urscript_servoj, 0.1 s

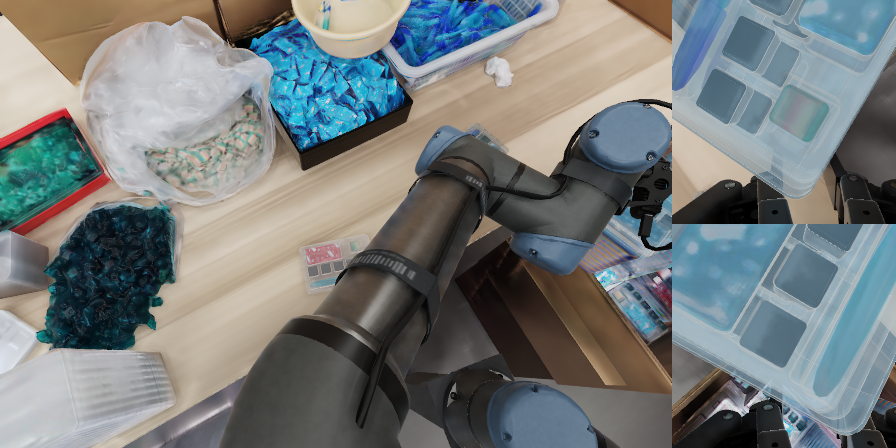R joints -148 -89 -120 -60 110 -116, 194 -626 153, 29 16 -94, 82 -56 15, 30. L joints -144 -119 -87 -42 79 70, 295 -480 153, 5 -39 -92, -79 54 -28, 30. Camera 165 0 760, 34 -11 -93, -33 -95 0
servoj([-2.5846, -1.5542, -2.0960, -1.0521, 1.9123, -2.0223]) # right
rq_move(166) # right
servoj([-2.5065, -2.0846, -1.5200, -0.7397, 1.3757, 1.2237]) # left
rq_move(169) # left

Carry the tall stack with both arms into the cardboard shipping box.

servoj([-2.6894, -1.6136, -2.0366, -1.0417, 1.9171, -1.9737]) # right
rq_move(167) # right
servoj([-2.5548, -2.2045, -1.3154, -0.8451, 1.3382, 1.3257]) # left
rq_move(167) # left
